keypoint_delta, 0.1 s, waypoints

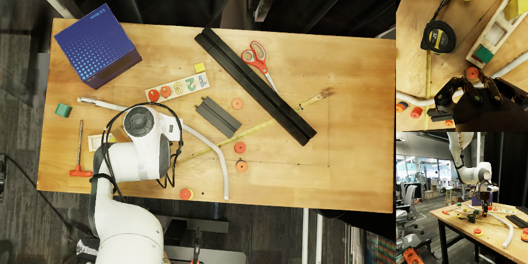R -127 1009 69, 0 100 0, -62 0 79, 35. Camera 1023, 0 100 7, 100 0 0

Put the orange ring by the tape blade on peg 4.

R500492499479500527521499473
